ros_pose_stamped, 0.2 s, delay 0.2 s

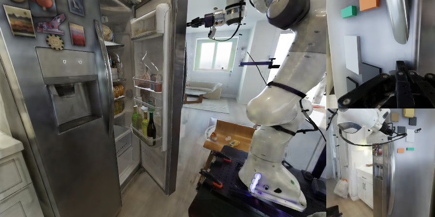R 546 -273 1523, 90 40 -16, -40 92 1, 0. Camera 80 633 1254, 55 -78 -30, -81 -58 2
pose: {position: {x: 0.5464, y: -0.2726, z: 1.5232}, orientation: {x: -0.155, y: 0.745, z: 0.136, w: 0.635}}
gripper: {position: 0.0000}

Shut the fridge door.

pose: {position: {x: 0.5630, y: -0.1976, z: 1.5230}, orientation: {x: -0.167, y: 0.768, z: 0.130, w: 0.605}}
